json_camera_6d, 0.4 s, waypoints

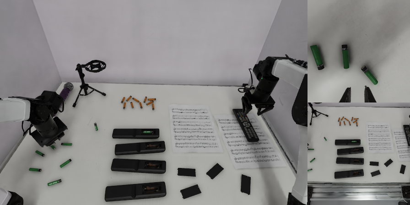R 433 45 843, -1 73 68, -100 1 -3, 62. L -385 147 750, -17 54 83, 65 -57 50, 20. Camera 670, 2 -76 -65
{"right": {"position": [0.433, 0.045, 0.843], "rotation": [0.034, 0.680, -0.732, -0.999, 0.013, -0.034], "gripper": 0.062}, "left": {"position": [-0.385, 0.147, 0.750], "rotation": [-0.745, -0.619, 0.249, 0.645, -0.573, 0.505], "gripper": 0.020}}

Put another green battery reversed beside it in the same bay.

{"right": {"position": [0.433, 0.045, 0.843], "rotation": [0.033, 0.681, -0.732, -0.999, 0.012, -0.034], "gripper": 0.062}, "left": {"position": [-0.456, 0.159, 0.748], "rotation": [-0.804, -0.590, 0.071, 0.504, -0.613, 0.609], "gripper": 0.020}}
